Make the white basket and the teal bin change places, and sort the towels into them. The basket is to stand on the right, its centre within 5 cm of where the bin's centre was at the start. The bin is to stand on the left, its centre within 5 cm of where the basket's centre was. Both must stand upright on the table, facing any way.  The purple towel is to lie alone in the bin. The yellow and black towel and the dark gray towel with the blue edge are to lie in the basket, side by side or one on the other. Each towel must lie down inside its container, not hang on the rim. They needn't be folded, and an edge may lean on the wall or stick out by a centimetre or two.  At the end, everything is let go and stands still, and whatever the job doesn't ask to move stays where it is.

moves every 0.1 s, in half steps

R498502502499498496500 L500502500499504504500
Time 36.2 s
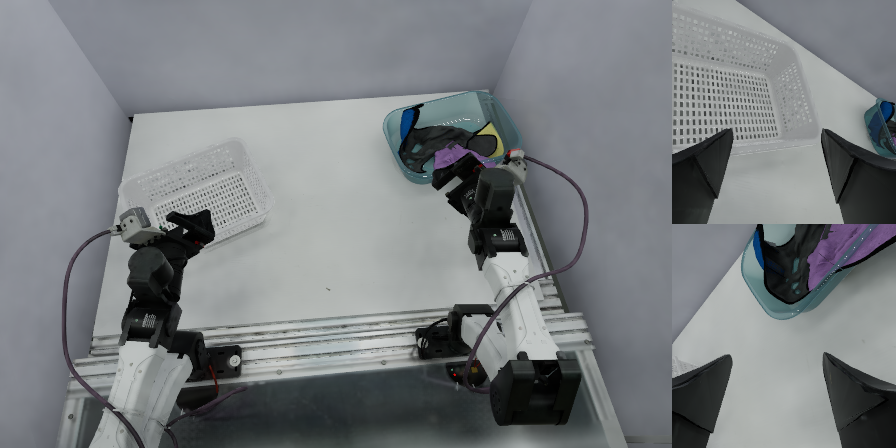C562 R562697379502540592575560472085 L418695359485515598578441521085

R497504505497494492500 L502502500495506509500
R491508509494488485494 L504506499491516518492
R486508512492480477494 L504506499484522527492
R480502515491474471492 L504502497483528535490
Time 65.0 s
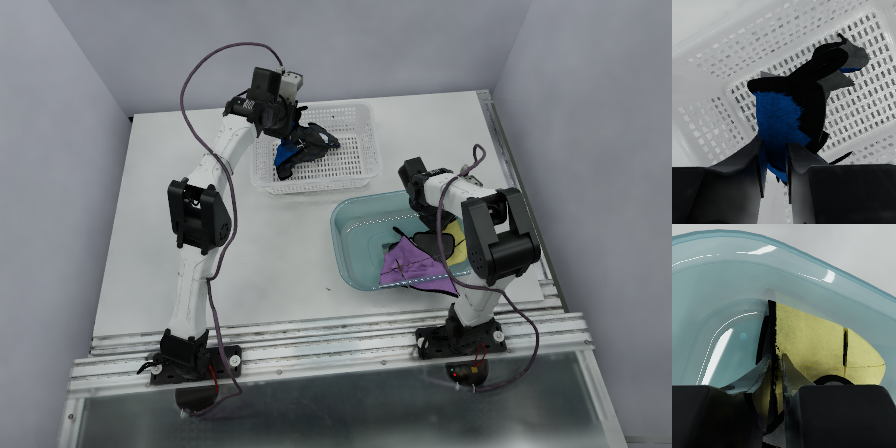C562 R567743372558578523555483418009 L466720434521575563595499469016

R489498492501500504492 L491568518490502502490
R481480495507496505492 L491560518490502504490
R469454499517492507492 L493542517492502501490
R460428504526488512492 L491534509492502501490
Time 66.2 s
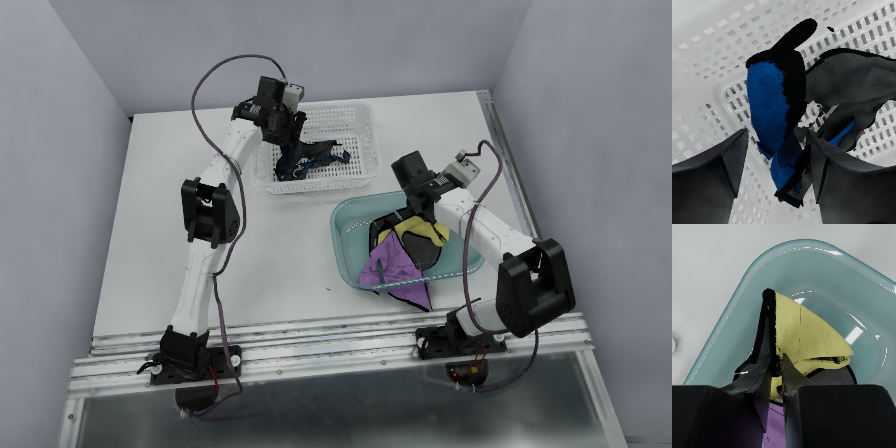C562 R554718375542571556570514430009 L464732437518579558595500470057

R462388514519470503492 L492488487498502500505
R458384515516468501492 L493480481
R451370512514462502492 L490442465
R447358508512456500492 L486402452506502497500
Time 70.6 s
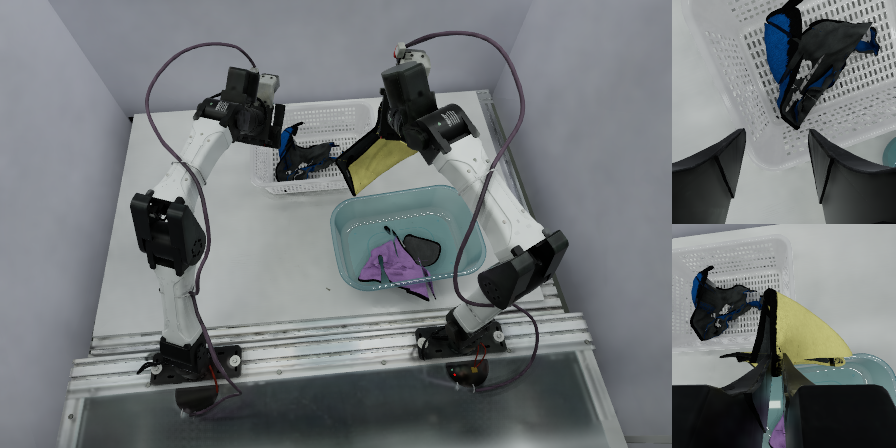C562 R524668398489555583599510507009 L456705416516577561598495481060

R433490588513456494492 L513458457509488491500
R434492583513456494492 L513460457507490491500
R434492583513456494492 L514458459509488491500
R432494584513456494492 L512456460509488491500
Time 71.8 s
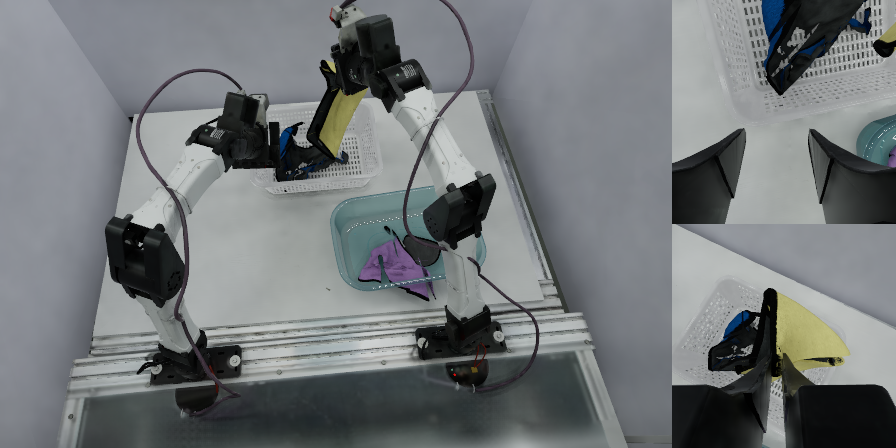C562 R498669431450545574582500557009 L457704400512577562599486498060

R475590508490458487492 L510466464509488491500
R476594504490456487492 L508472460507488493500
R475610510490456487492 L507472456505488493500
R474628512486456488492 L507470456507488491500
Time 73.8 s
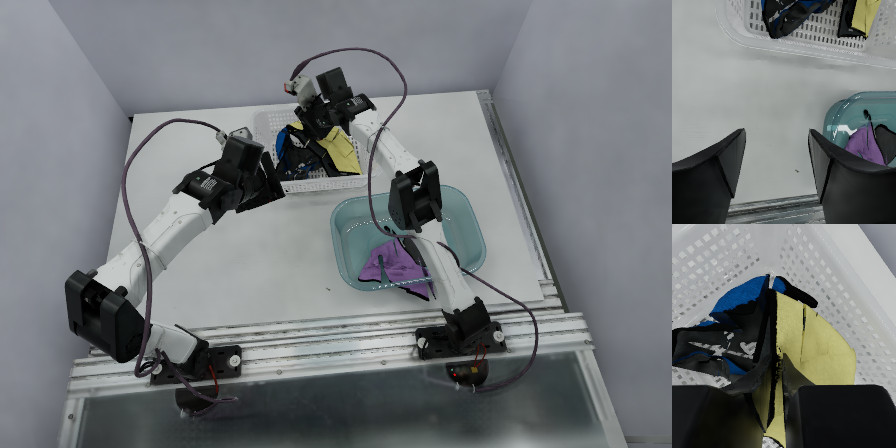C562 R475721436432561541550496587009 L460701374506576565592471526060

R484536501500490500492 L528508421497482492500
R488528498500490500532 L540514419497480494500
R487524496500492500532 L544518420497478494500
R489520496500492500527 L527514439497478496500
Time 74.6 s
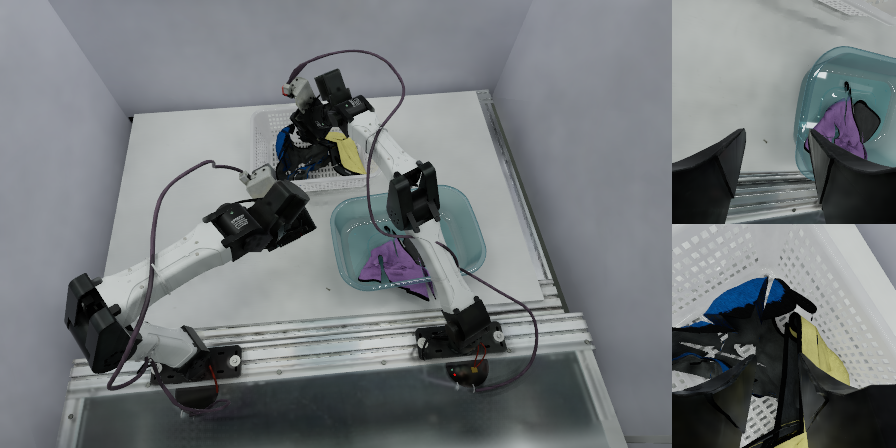C562 R475722437432561541546492589039 L477705356507577564586463536060

R538454470509482480500 L519524444498478500500
R541442467511482480500 L516526449497480505500
R549416452514478473505 L527530441497480505500
R555402439515474467505 L527532441496478503500
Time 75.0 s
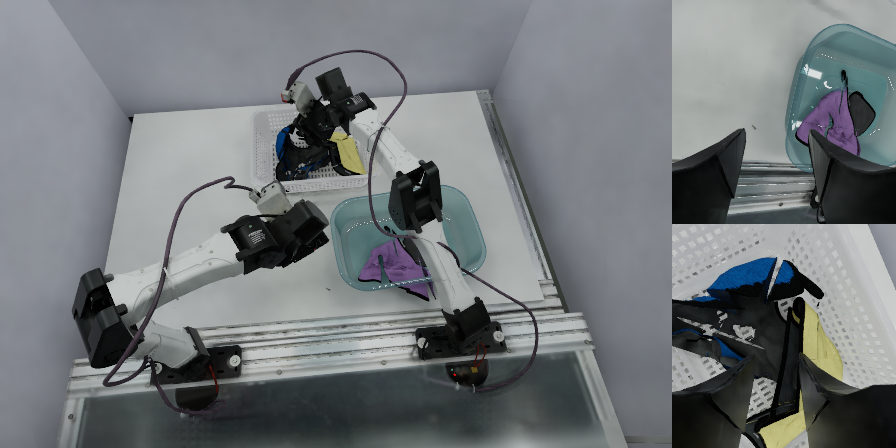C562 R479719433436567537536484592042 L483709348504578563582462542060

R547416442511478470500 L519520452498480502500
R541442425507476467506 L522514450500480502500
R536464409502474463505 L525512452502478500500
R533476414499478466500 L522506458502480502500
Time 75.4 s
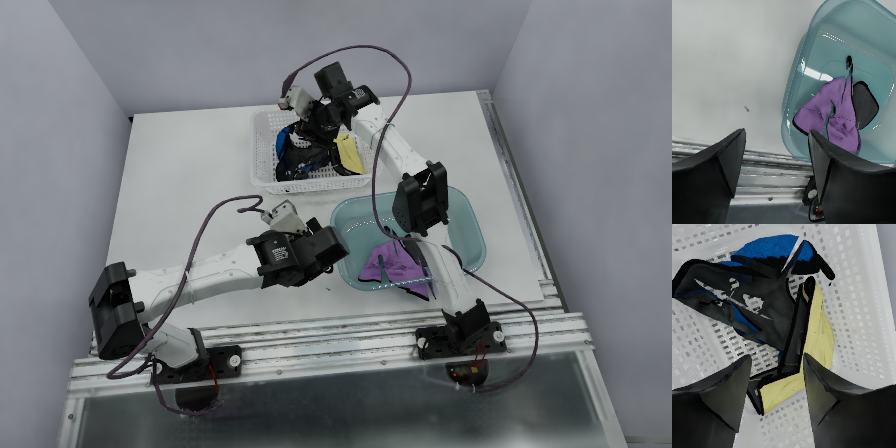C562 R483714424442575532523477595048 L490714339502579561579461548060

R532474408503478467505 L525504455502482500500
R534472408509478470505 L520502462504482499500
R541480400511478468500 L522502462504482501500
R531466414516478475500 L524504458504486501500
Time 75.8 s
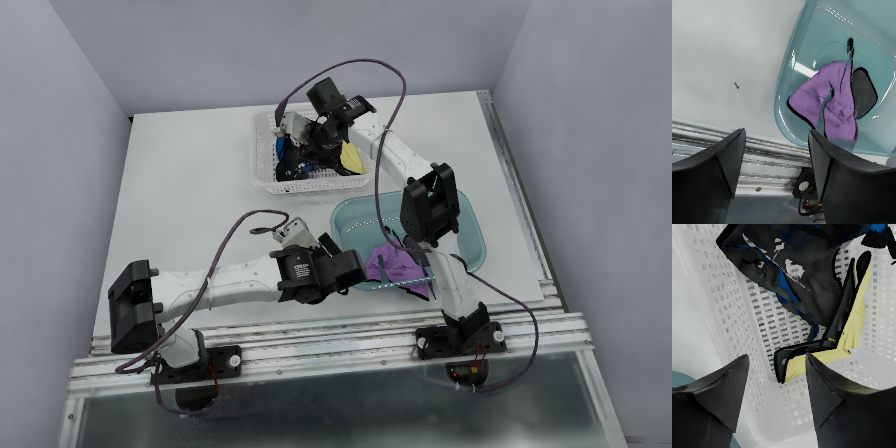C562 R487715409453584525507475597053 L497716333501580560575460553060

R521458438522480482500 L517502467505488503500
R519466452518484485500 L506498475505488503500
R522476460514488488500 L501492480505490503500
R521482466512490488500 L499492484505492505500
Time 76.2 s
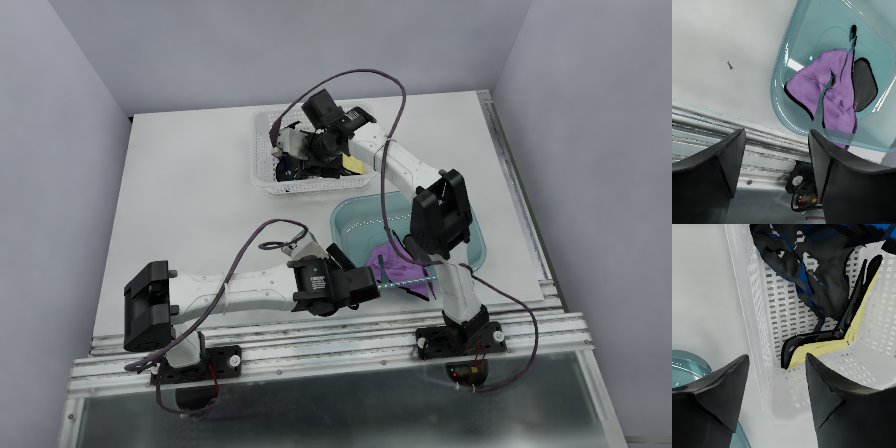C562 R488712401457586527497468595053 L501718328500581559571458557060

R519482469511492490500 L496492486505496507500
R516478473509494493500 L494492489505498507500
R514476475507494495500 L492492489505500507500
R514478475507496495500 L492490489505502507500
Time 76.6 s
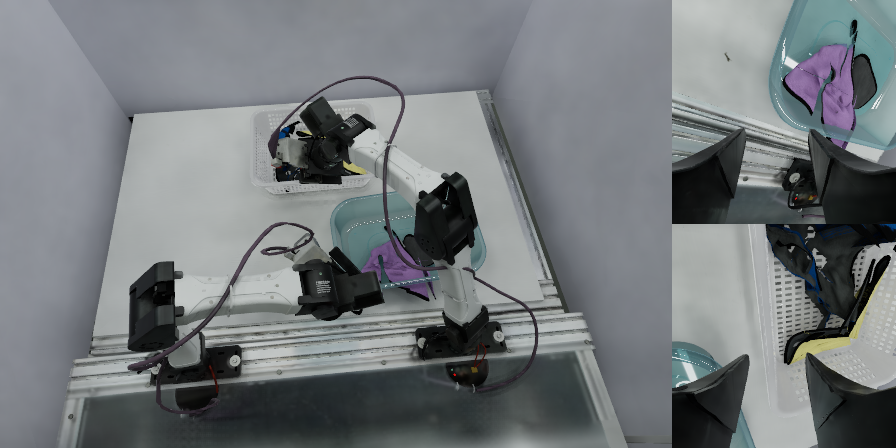C562 R489713397459587528492466594053 L503719327500581559570458558060

R516480475507496495500 L494492487505504507500
R516482475505496495500 L496494486504504510500
R513480480506496497500 L494494489504504510500
R512480488 L493492493505502507500
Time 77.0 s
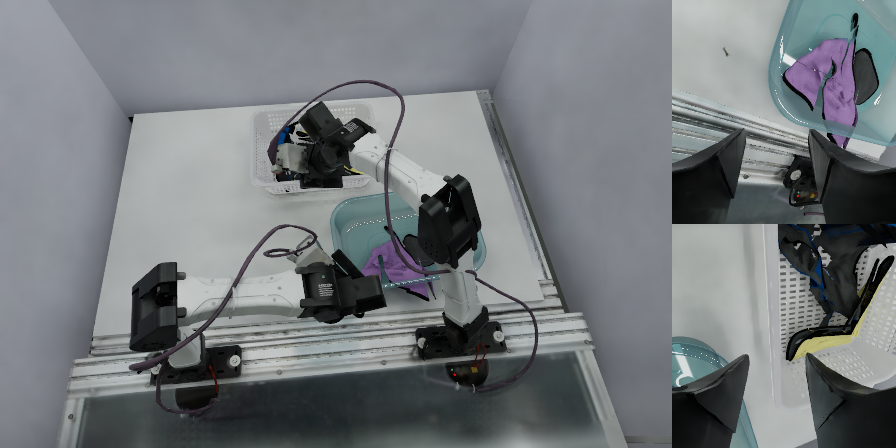C562 R489712395460587529489465593053 L504719326501581559571458557060

R513480490 L487490494505502507500
R513482490 L487490496505502507500
R513482490 L487490496505502507500
R512482488 L487488496505502507500
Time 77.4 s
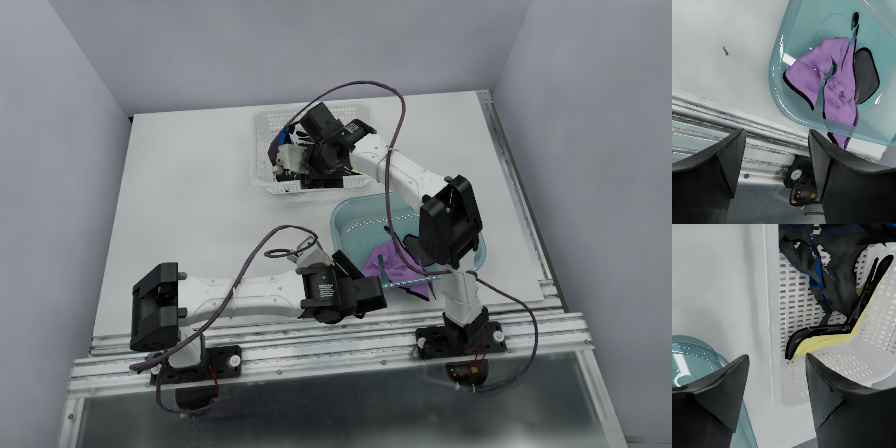C562 R490712395460587529489464593053 L504719325501581559571458557060

R511482490 L487490496505500507500
R507488493 L490490500503500506500
R505500495 L490492502
R503510495 L492496503
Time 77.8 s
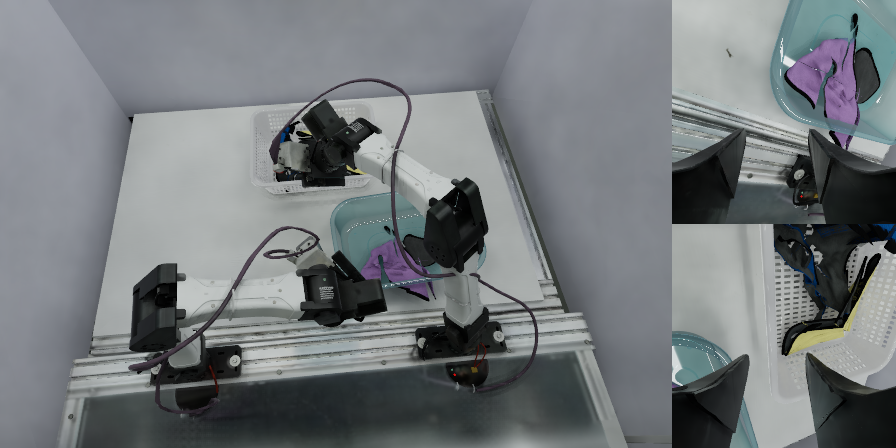C562 R490709394459586531489462592053 L503718325499580560572459555060

R503512495 L496498503
R504510497
R502510498
R500508498
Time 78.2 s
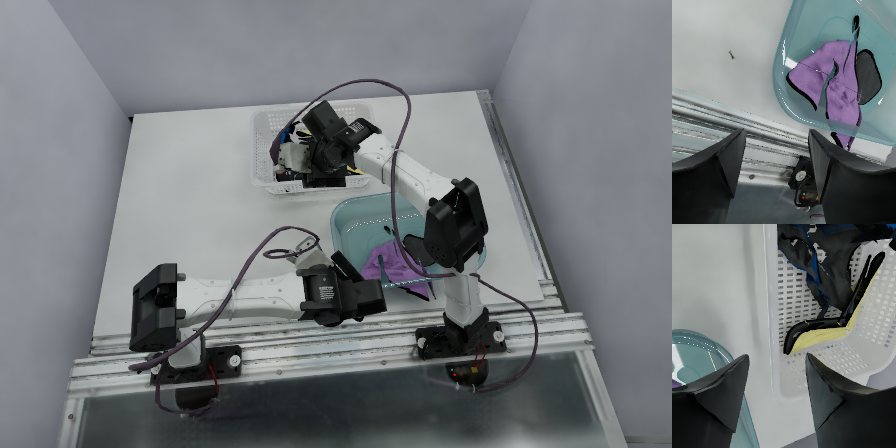C562 R491709394460586531489462592053 L502718325499580560573459555060

R500508500
R500508500
R498506500
R498506500
R491520506 L504516512502496500500
R482536511498502498500 L504532526502494500500
R473556519 L505556542502492500500
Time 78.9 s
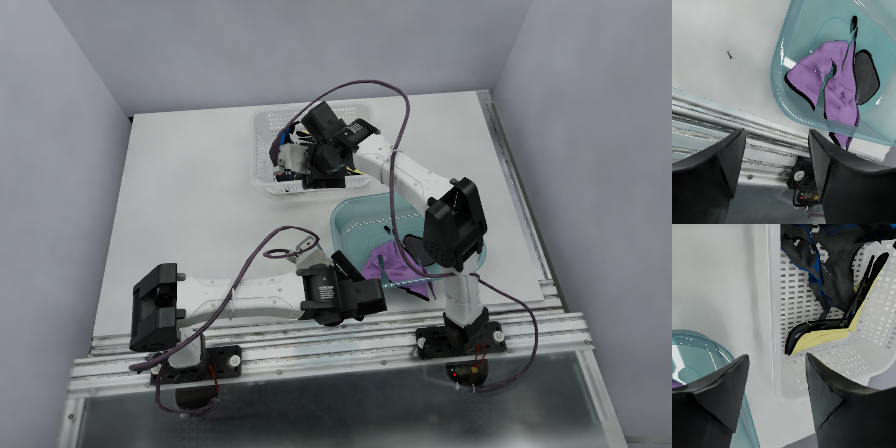C562 R490711394461587530488463592053 L503718326499580561571458556060

R464572526500504500500 L505578556502490502500
R466562528500506502500 L500584551503492506500
R465560532503506506500 L502588550501496506500
R463558536503506506500 L504584552
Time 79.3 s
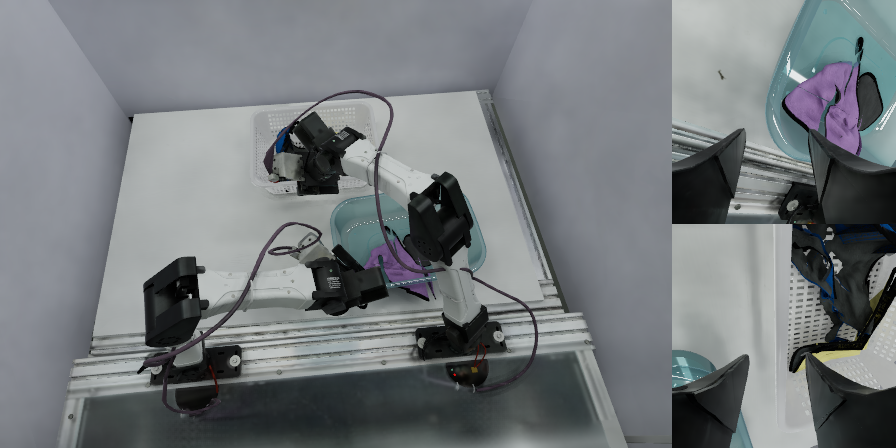C562 R486721396463588528487465593053 L503728334496579561568458560060

R470544531505506507500 L501568542
R474542526503506506500 L499562535
R474532524503506506500 L502556524500506502500
R477520522503504508500 L501546516498506502500
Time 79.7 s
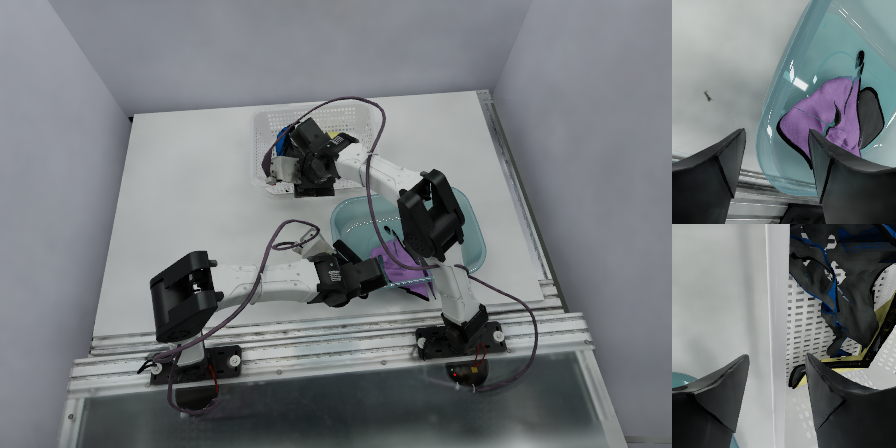C562 R484728399463588528488465593053 L504733340496578562567456560060

R480514517503504506500 L495542509499504504500
R484500515505504507460 L494534503497504505460
R486494514505504507460 L493530497497504505460
R488494512503504506460 L491532495497504507460
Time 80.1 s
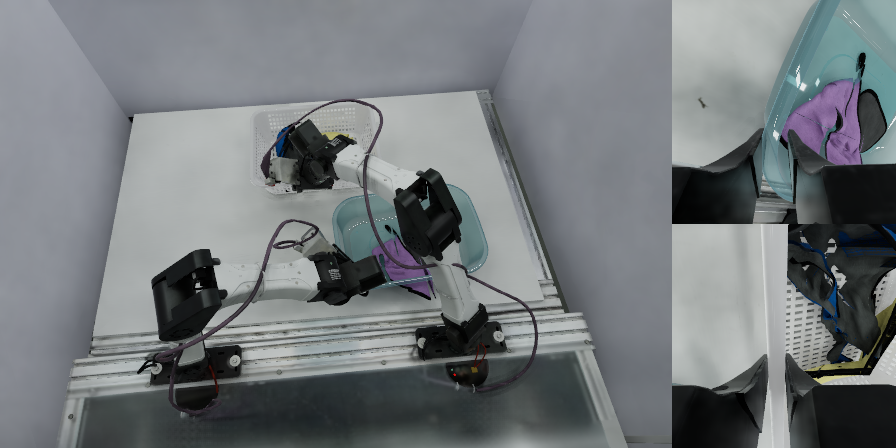C562 R483729400462588529488464593013 L504734341497578563567455559020

R489496510503504506484 L491530495497504507478
R491498507501504504489 L491528495497504507483
R491498507501502504489 L491526495495502507486
R491498507501502504489 L489524494495502507486
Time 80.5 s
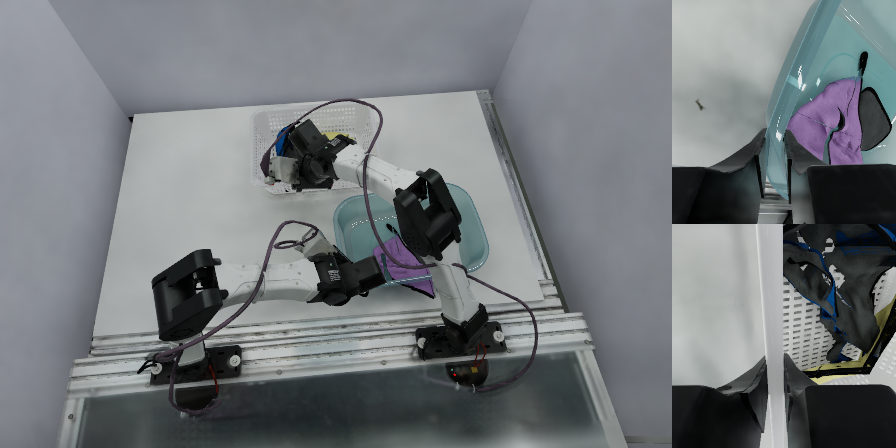C562 R483729400462588530490464593012 L505735341497577563568455558016

R493498505 L489524494495502507486
R495476505 L489504494495502507490
R497456505 L487484494495500507490
R496434503 L489466494495500507490
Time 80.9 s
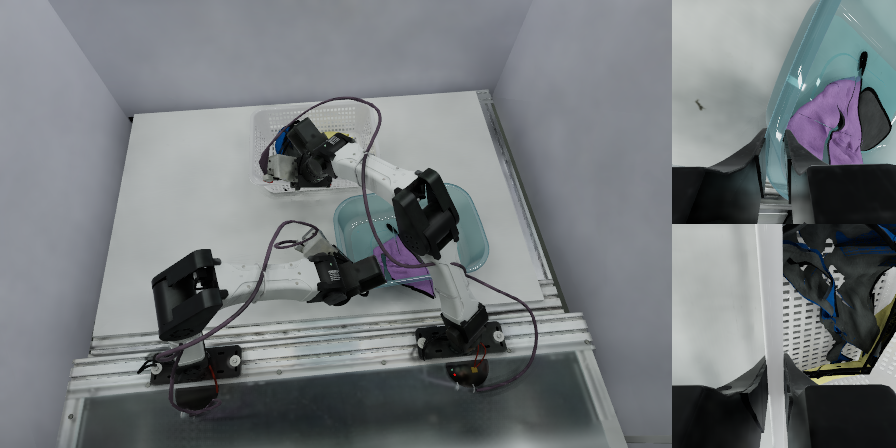C562 R482728400462588529491465593011 L505734341497577563568455558015

R498418502 L489446494495500507490
R499426504507498503490 L491448495495500505490
R501444504509498503490 L493458495
R502466502506498501490 L493468495
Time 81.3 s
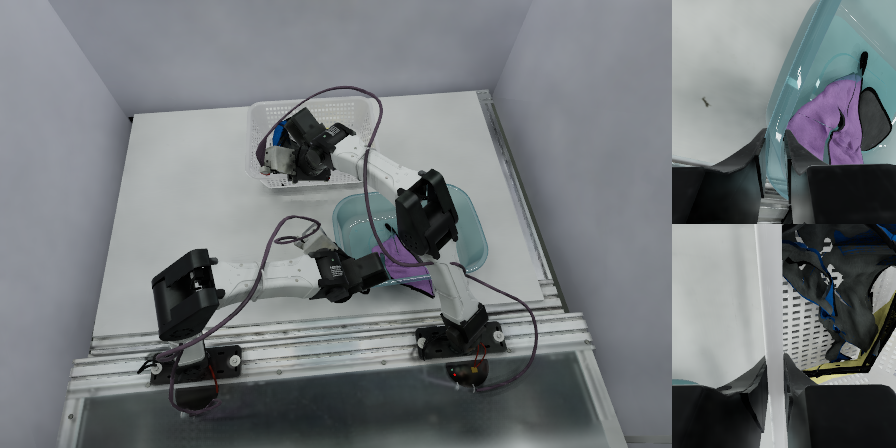C562 R482722400462588528492466594011 L504732341495578562569458559015

R504470501506498499490 L497470496
R501468504508496501490 L497470496
R499466508509496503490 L497470496
R498466511511496502490 L498472498
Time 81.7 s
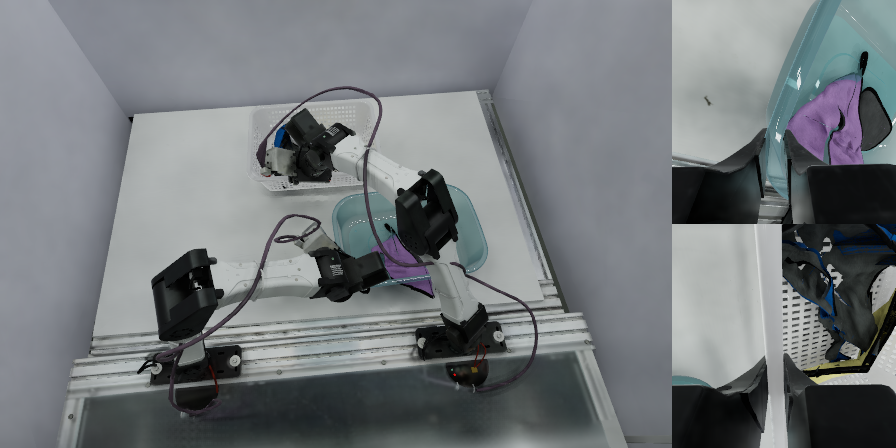C562 R482723399463589527491468594011 L503731340494579561570459559015

R498466511511498504490 L500478498
R497468509509498503490 L502482502
R499472508509498503490 L507488503
R499472508509498503490 L509492505503500493490
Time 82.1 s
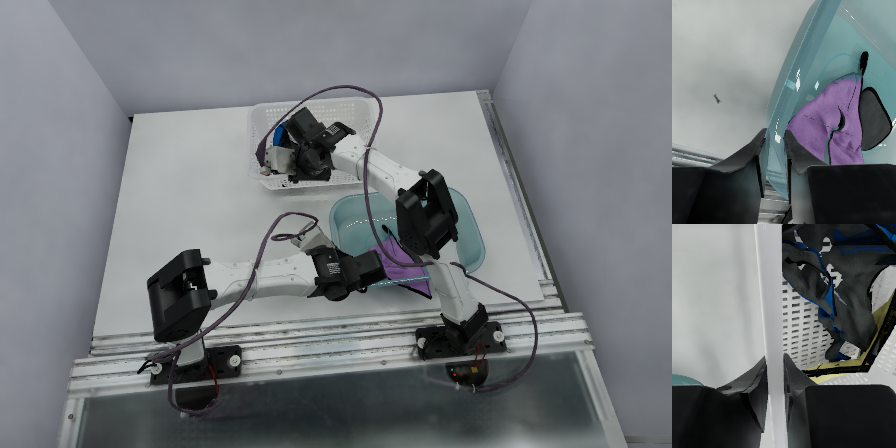C562 R482722400462588528490466594011 L502729340493580560570461560015

R501478506507498503490 L511494506503500493490
R501480504 L511494506503500493490
R500488502 L511494504503500493490
R500496502 L511494504503500493490
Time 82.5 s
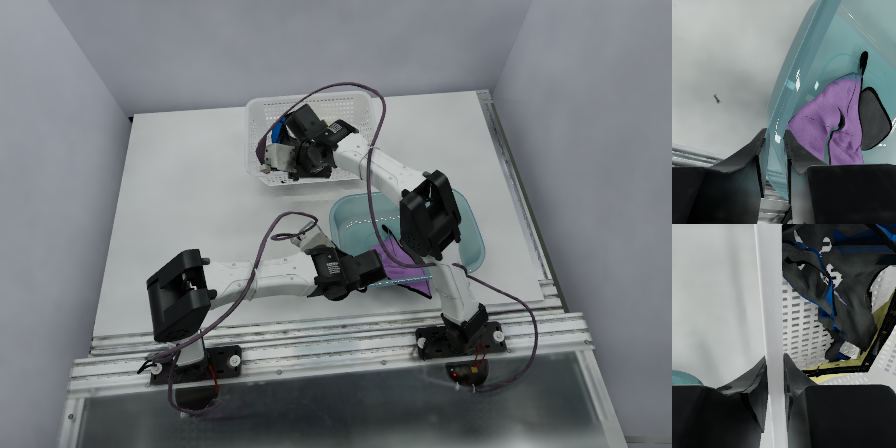C562 R482718400461587530490464593011 L502729340493580560570461559015

R500504502 L511494504503500495490
R500510502 L509496505
R500512500 L507498503
R500510500 L505500503
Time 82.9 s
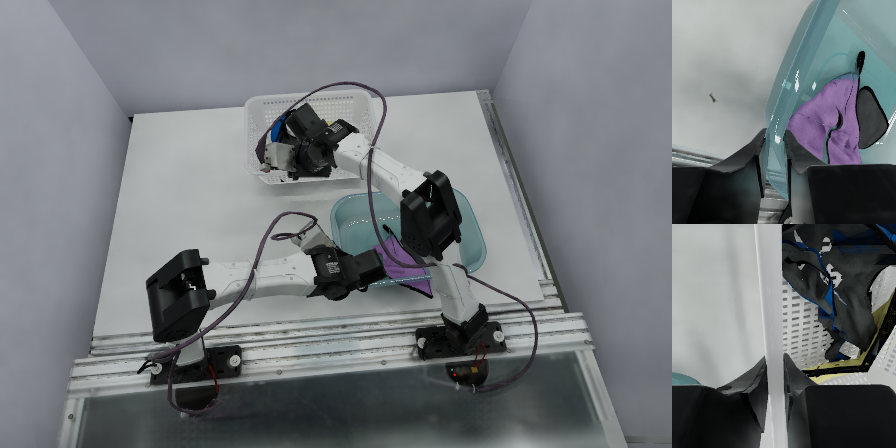C562 R482717401460587531490463592011 L503728340495579560570460559015

R502510500 L504500501
R502512500 L502500502
R502512500
R502512498
R502512498
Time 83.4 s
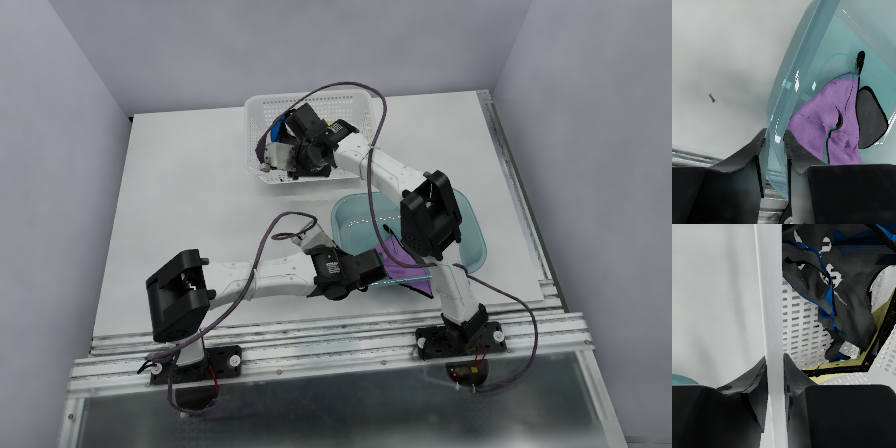C562 R482718401460586531490463592011 L503728340495579561570460559015

R518510501 L486500502
R535508505 L468500501502502498490
R560504511 L437500500
R581492515 L411500500500506500490
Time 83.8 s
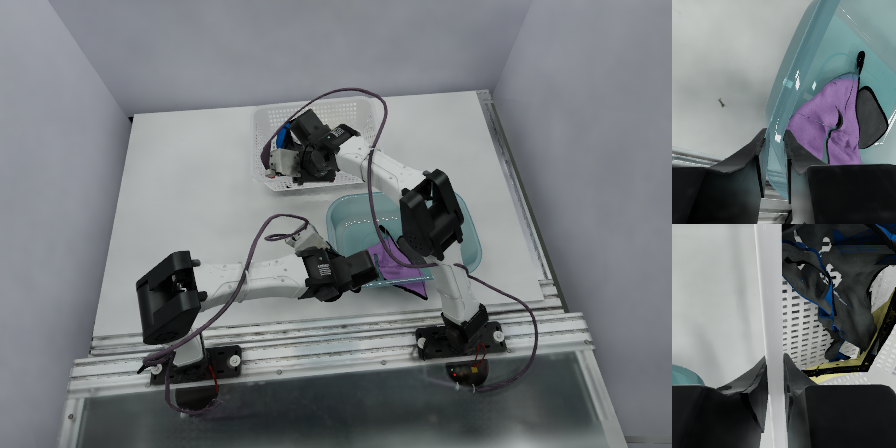C562 R487723400463589528489466594011 L498729340496579561571459558015

R589472522503500506490 L407498503500506500490
R587462525507498507490 L411500500500508498490
R578462522507494509490 L417504497500510498490
R576472516505492507490 L416510493498512498490
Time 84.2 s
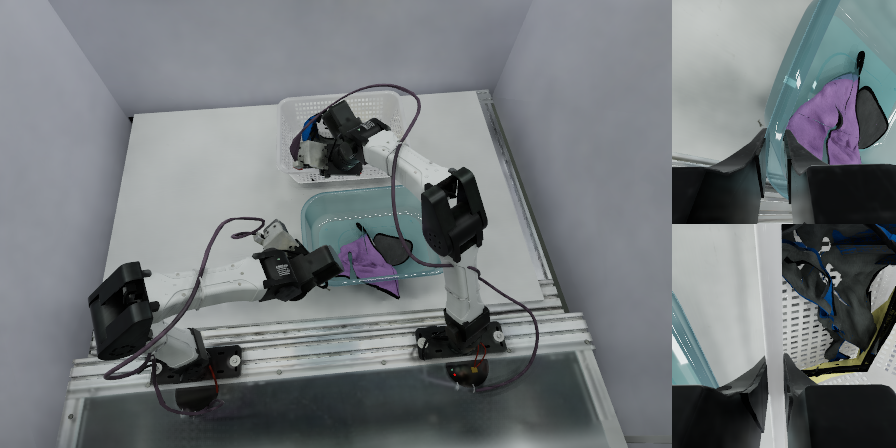C562 R503721404465588531492465593011 L482727340497578562571458556015

R554482508503492508490 L438510494496512501490
R554486506501492506490 L441510495496512501490
R558488505501492506490 L438512494496512501490
R570486507501494508490 L421518490494512499490
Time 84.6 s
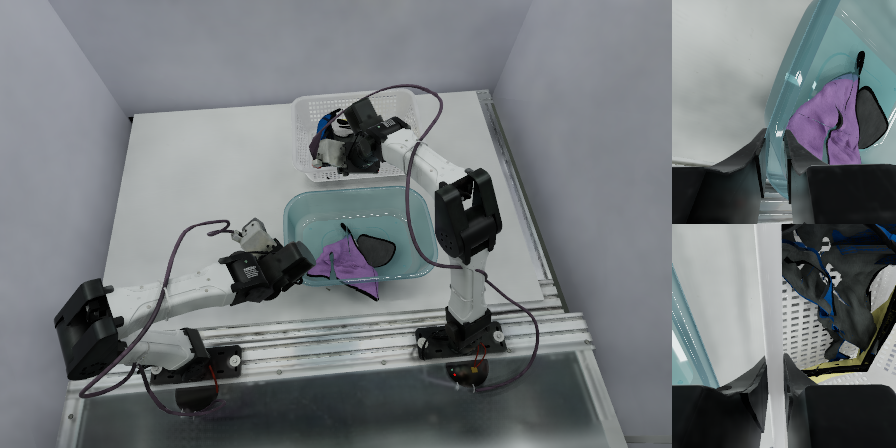C562 R513721405465589530491465593011 L470727341499578563573458554015

R558484505501494508490 L436516490494512501490
R564480508503496508490 L440512493496512499490
R562482508503494508490 L441514497494512499490
R569486503501492508490 L427520497492510499490
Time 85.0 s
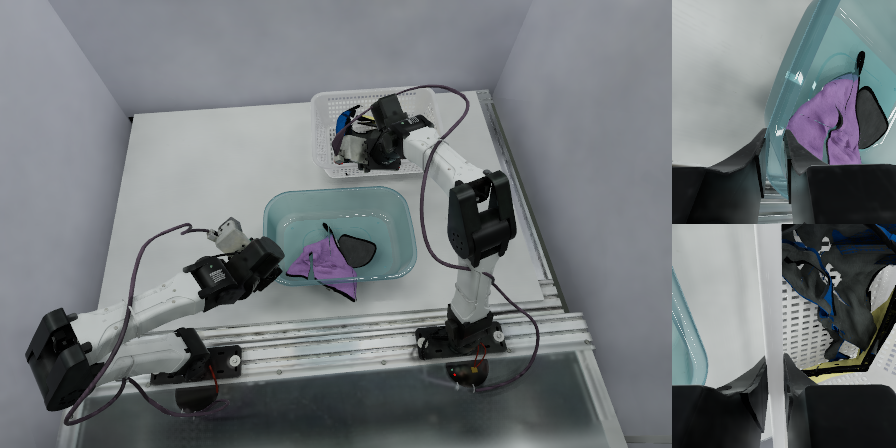C562 R526720407465588532493464593011 L458726342500577563573457553015

R551486500499492508490 L441518497494510501490
R557488501499494508490 L447518498494510501490
R559488499499494508490 L447520500492510499490
R568492493497494509490 L436524504489508498490
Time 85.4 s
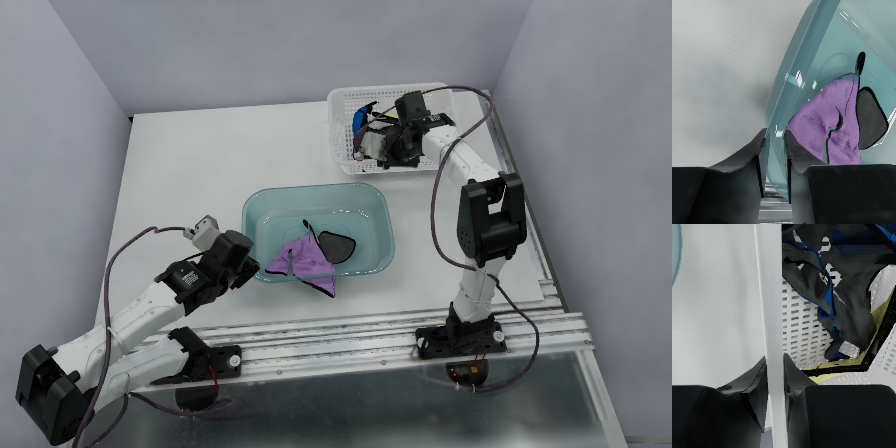C562 R536720409465588533494463593011 L448726343498577564573457554015

R551490492497492509490 L450518506491506497490
R558492493497494507490 L457516507493510497490
R557494491497492507490 L459516509493514495490
R565496490495492509490 L447518510493512493490
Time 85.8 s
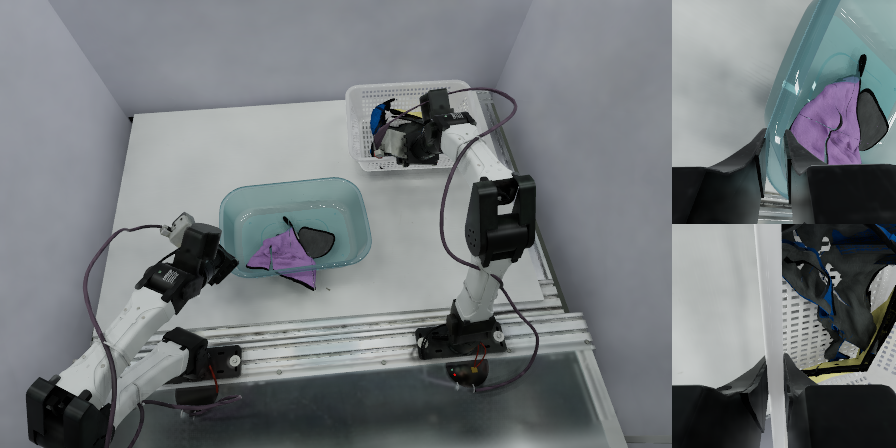C562 R549720411466588534495462592011 L432727346492578562569460560015

R546496487495492509490 L461514510495510493490
R555496489495494509490 L468510515496514490490
R555498489496492511490 L468512517498518488490
R561500490496490511490 L455512521498514486490
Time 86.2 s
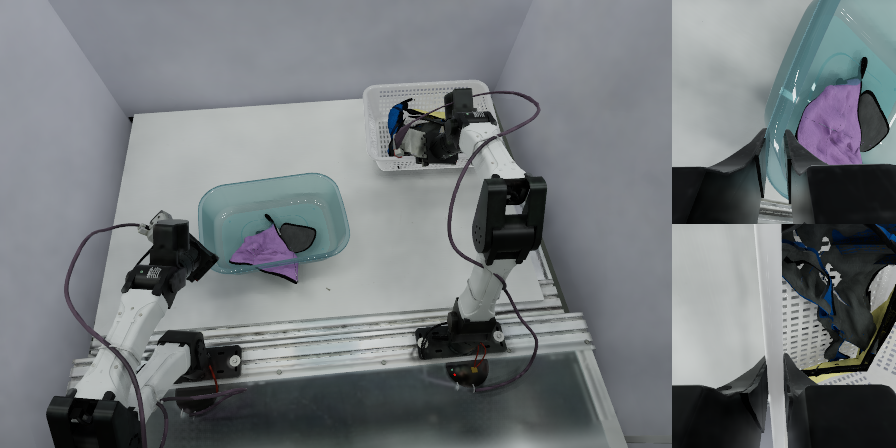C562 R561720411467588534495462592012 L420727348489579560566461564015

R543500491496490513490 L467510521498512490490
R540506494496492511490 L471510521500512490490
R528512498496492513490 L467508519500510490490
R527518502496490515490 L446508519498504490490
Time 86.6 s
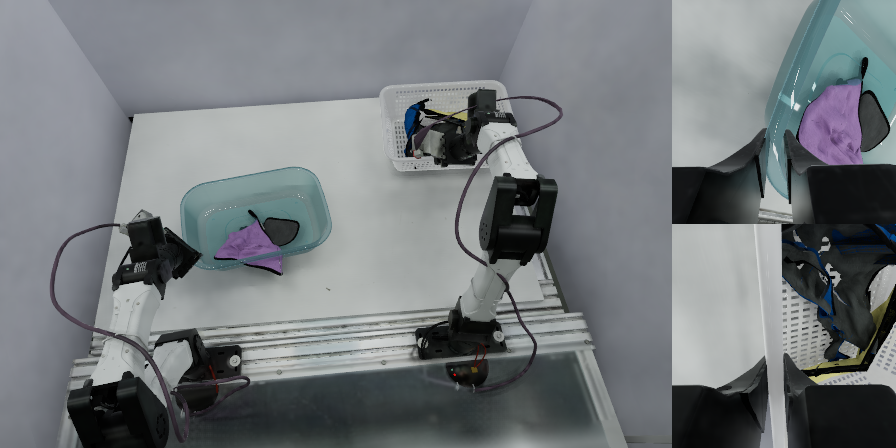C562 R572720411468588535495461592012 L410728350487579559562460567015

R516518501494492515490 L456504519501502492490
R510530500492492515490 L454502519501500494490
R500536500492492513490 L448504516501496494490
R494540501494492515490 L433508515501488492490
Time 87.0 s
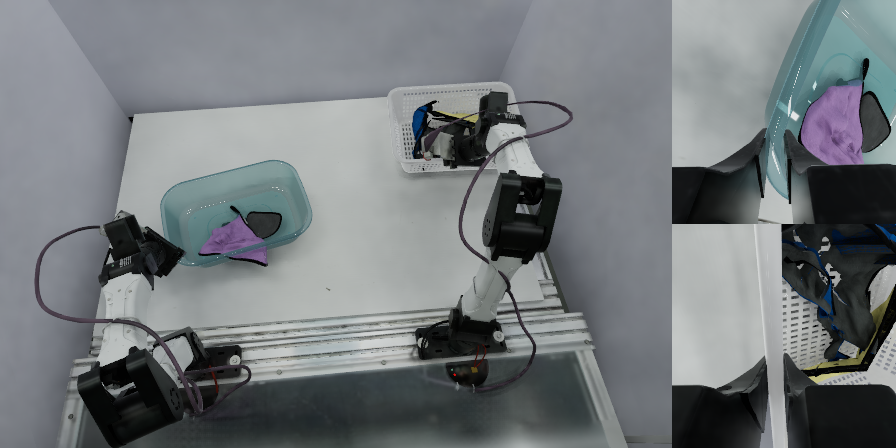C562 R577722411469588535495462592012 L399729352483579558556459572015

R488536502494492515490 L446506515501490492490
R486538500495494517490 L446510517503490493490
R486542498494494515490 L444516517503490493490
R485542496492496515490 L448520514501490494490
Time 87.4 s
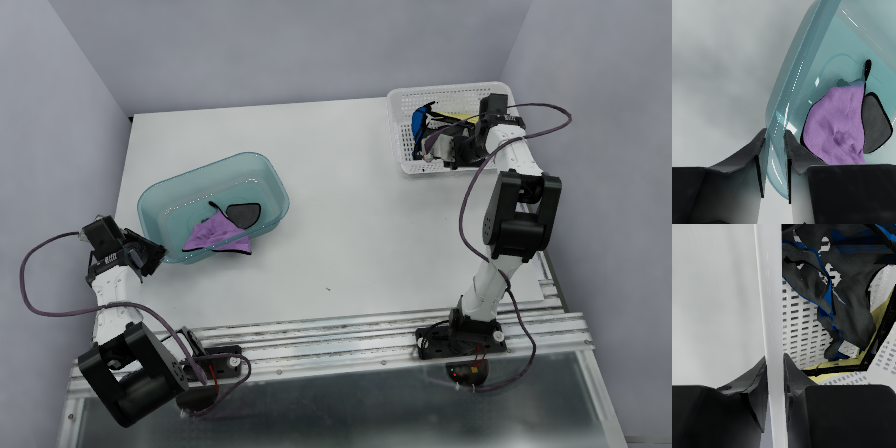C562 R577724412468588535493461592012 L388730353476579556547459578016

R485536496492496515490 L457530513501492494490
R483530497492496515490 L472540513501496496490
R483526497494496515490 L485544510
R483526497494496515490 L495548505499502494490
